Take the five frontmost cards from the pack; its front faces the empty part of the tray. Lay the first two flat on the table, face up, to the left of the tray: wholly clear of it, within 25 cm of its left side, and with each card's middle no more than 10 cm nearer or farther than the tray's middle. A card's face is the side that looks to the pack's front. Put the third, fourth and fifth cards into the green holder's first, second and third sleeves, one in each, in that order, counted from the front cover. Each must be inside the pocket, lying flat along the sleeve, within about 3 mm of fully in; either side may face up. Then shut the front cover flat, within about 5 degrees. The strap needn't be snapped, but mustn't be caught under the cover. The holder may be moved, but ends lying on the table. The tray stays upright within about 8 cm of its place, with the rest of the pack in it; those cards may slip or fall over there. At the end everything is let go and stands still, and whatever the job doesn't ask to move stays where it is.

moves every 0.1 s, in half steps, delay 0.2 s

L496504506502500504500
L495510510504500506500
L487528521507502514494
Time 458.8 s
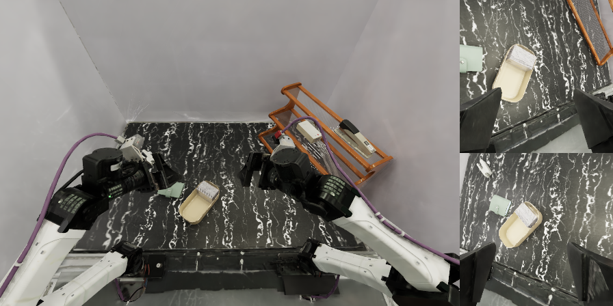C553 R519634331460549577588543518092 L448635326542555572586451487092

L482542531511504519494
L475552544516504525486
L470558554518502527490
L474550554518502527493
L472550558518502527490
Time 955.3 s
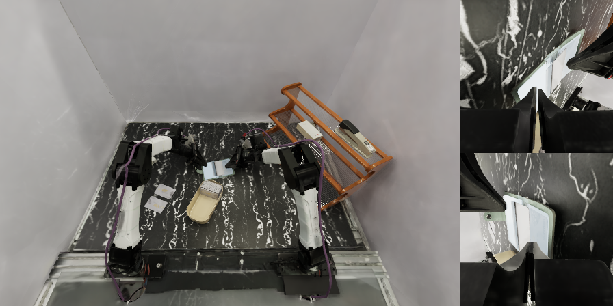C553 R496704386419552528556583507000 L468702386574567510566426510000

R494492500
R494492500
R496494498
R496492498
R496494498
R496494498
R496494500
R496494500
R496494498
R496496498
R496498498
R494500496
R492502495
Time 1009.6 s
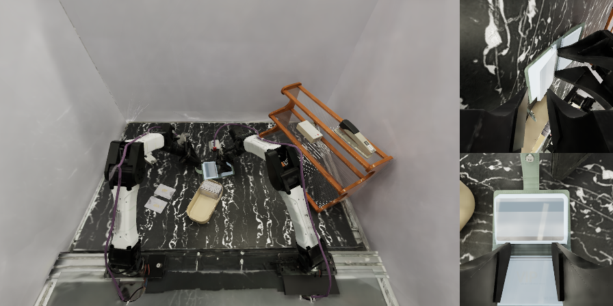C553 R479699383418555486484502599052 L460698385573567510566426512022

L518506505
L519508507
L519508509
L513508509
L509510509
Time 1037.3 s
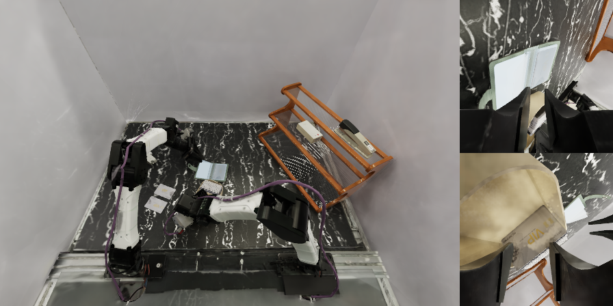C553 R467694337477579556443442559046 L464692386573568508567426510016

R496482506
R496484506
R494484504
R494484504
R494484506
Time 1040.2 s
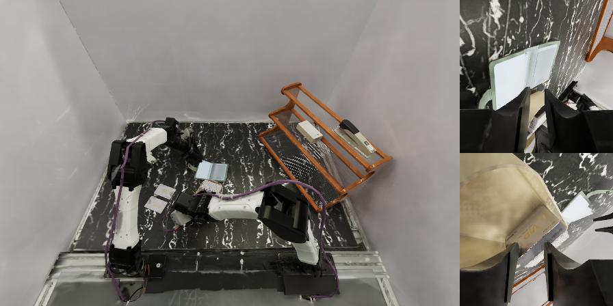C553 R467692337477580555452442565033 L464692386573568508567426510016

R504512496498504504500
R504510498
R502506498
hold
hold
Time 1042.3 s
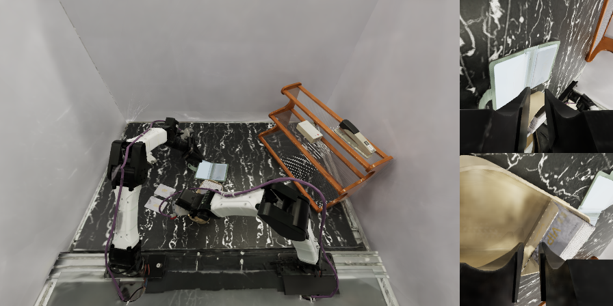C553 R471696338476582552488444582019 L464692386573568508567426510016

R490482503497508508500
R488482503498504506500
R488482505
R490482505
R492484505
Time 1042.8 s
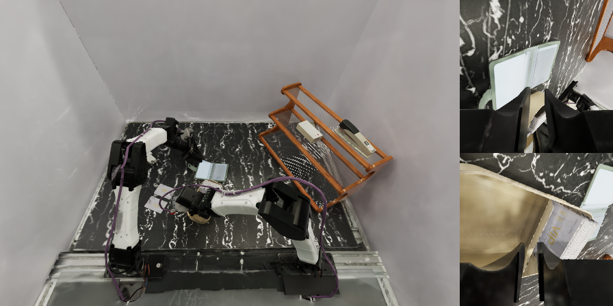C553 R471696338475582552497446584016 L464692386573568508567426510016

R498492502
hold
hold
hold
hold
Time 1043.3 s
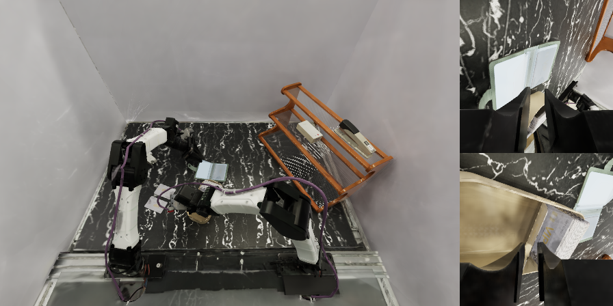C553 R470694339474581552499445584016 L464692386573568508567426510016

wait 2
R498500500498508506500
R498502498495516510500
R498500498491524517500
R498500500489528521500
R498500500487530521495
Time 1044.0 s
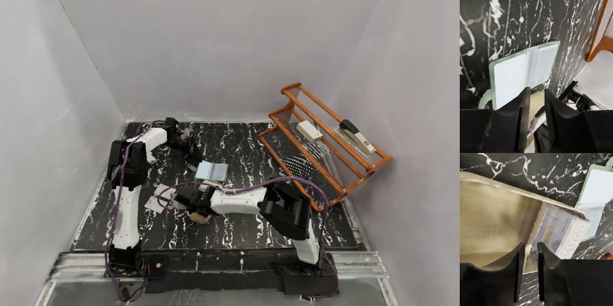C553 R470693339474581552503447584016 L464692386573568508567426510016

R498500502487528519495
R496496502487528519495
R496498500489526519500
R500500500489524517500
R502502498491522515500
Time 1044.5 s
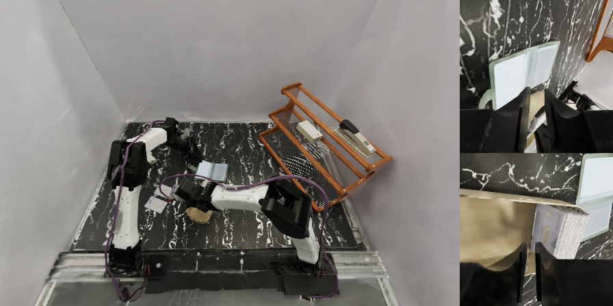C553 R470693340473581552523453585011 L464692386573568508567426510016

R500500498493516511500
R498498498497510508500
R498498496498504504500
R498498498
hold
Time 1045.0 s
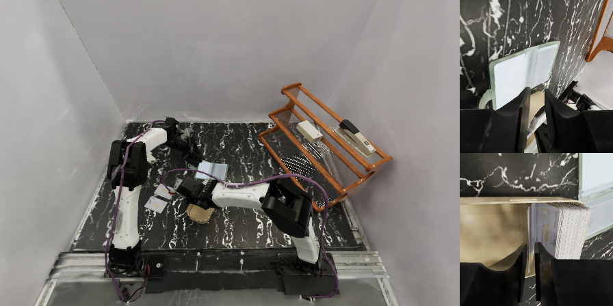C553 R471693341474582551535459584010 L464692386573568508567426510016

R498496498
hold
hold
hold
hold
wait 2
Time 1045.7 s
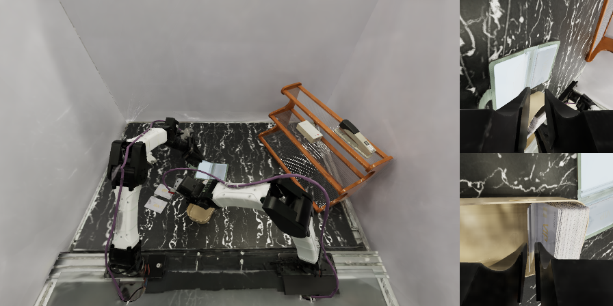C553 R471692341473582551536460584010 L464692386573568508567426510016

R498502496
R496500494
R496500494500500500490
R498500496500500500490
R498500496
R498500496
R498500496
R498500496
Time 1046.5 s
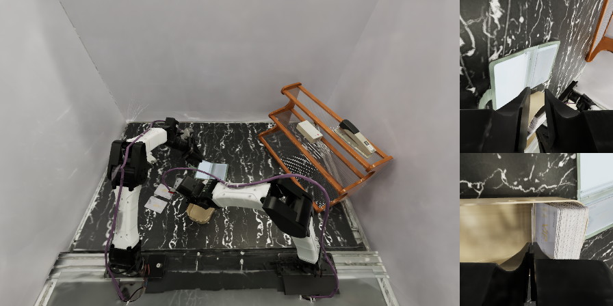C553 R471692341473582551537460584001 L464692386573568508567426510016

R500500496
R502502496
R502494494500500498500
R501488490
R501474490
R497462492
R498452496
R498448498
R502466498
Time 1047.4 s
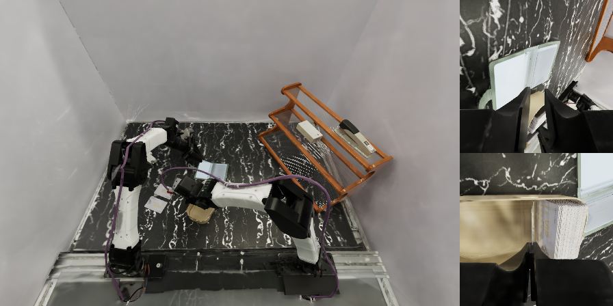C553 R470689339473582550536460584001 L464691386573568508567426510016

R506484498
R506496498
R506500500
hold
hold
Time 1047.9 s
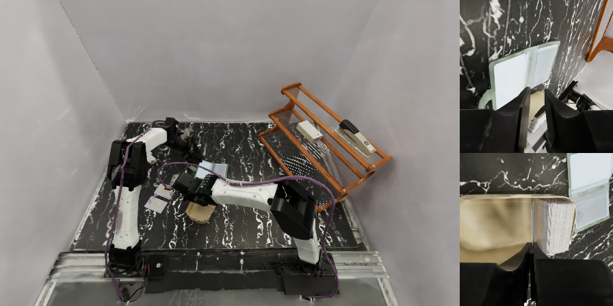C553 R470684339473582550537460584001 L464691386573568508567426510016

hold
hold
R506488496 L497510490498514502493
R511476491500500494500 L497518480494526502493
R509454489500500496500 L501530488496532502486
R503436490 L505560490492534501491
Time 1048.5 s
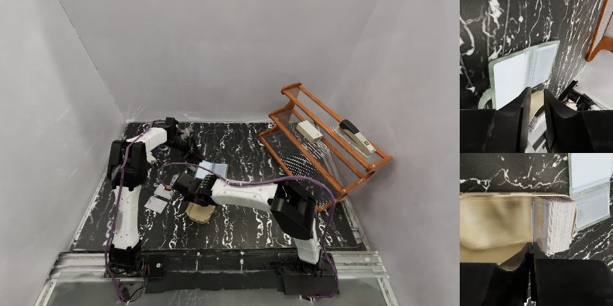C553 R470684339474582550536460584001 L464690386573568508567427508012

R498438502501506508500 L501582488488524499500
R497448510501510512500 L495584488488514499500
R503472516497516516500 L497564484488508497500
R505488518495518518500 L499544488492504497500
R505494518493520521500 L501542486492504497500
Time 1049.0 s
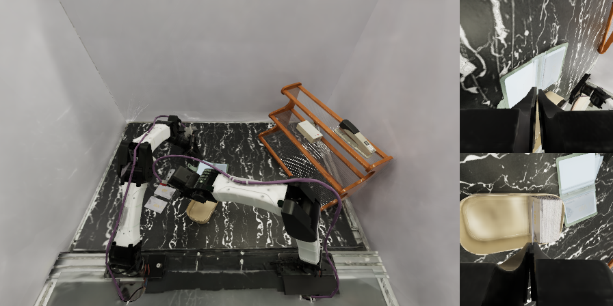C553 R469672338470580551540461583001 L463695389572569501569428498000

R503496520494520523500 L501544486492504497500
R506498528492524533500 L501548484492504497500
R508502532489528539500 L501552482490504497500
R513506537485532543500 L501554482490504497500
R509504543483534547500 L501554482490504497500
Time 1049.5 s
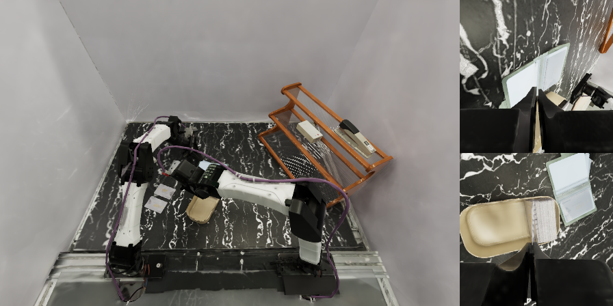C553 R471669341467578554554469578001 L463696389572569501569428497000

R505504542483532549500 L501558480490504497500
R505506540481532549500 L500560478488504497500
R505506538482530551500 L500556478488504497500
R503506538482530551500 L501552480490504497500
R505506538482528551500 L501550480490504497500
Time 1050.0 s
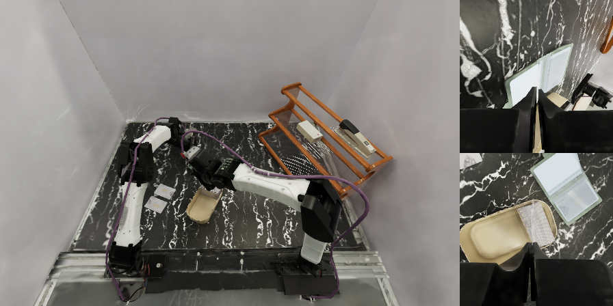C553 R477668348461574555574489567001 L463697389572569501569428497000

R503504540482526553500 L501548480490504497500
R501506540480526554500 L501544482490504497500
R503506540480526554500 L501544482490504497500
R501506538480524554500 L501542484490504497500
R501508536480522554500 L499530486492502497500
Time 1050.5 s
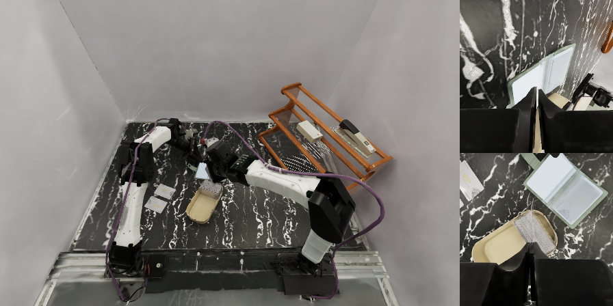C553 R482670354454569556585516550001 L463699389572569500569428497000

R503510540478522554500 L499514492
R503510544478522556500 L496510496
R503514548478520556500 L494510498
R503520548478520554500 L494510500498500506500
R503530548478518554500 L494510500498500506500
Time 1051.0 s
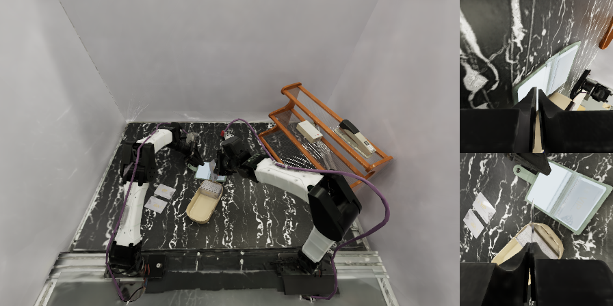C553 R486672361447563557584545530001 L464702387575566497566425499000

R503542546476516552500 L494510500498500506500
R505558544471514550500 L494508500
R507564542469514548500 L494508502
R509560539469514546500 L494508502
R509558537471512546500 L494508502
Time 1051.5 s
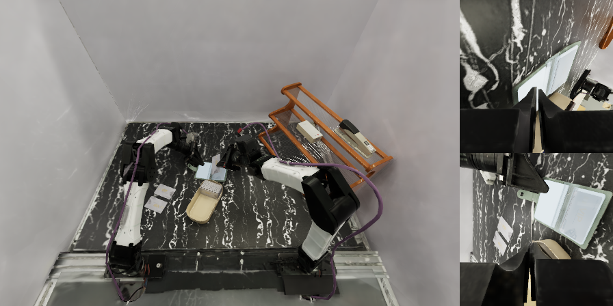C553 R490678371439554558569572507001 L464702387575566496566425499000

R508560530476510536500 L496506500
R508564522480506527500 L496506502
R505554508487502519500 L496506502
R496550500493498513500 L496506502
R494548496496496506500 L496506502
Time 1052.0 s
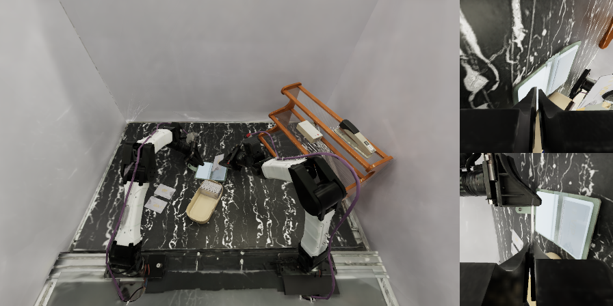C553 R491686377435550557556583490001 L464702387575566496566425500000

R490552495498494504500 L496506502
R491554493496494502500 L496506500
R494550494 L496506500
R491546493 L496506500
R487542493500494502500 L496506498
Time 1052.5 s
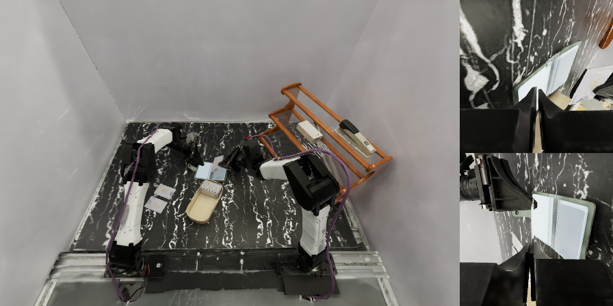C553 R490691378435550557553584488001 L464702387575566496566425500000

R485544491500494502500 L496506498
R485544491 L496506498
R492538495 L496506498
R496532496 L496506498
R498526496 L496506498
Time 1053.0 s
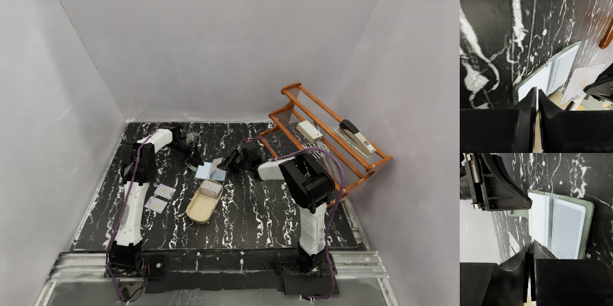C553 R488694377434550556553584488001 L464702387575566496566425500000

R498526496 L496506500
R498526496 L496506498
R500526494 L496506498
R502520494 L496506498
R501510492 L496506498
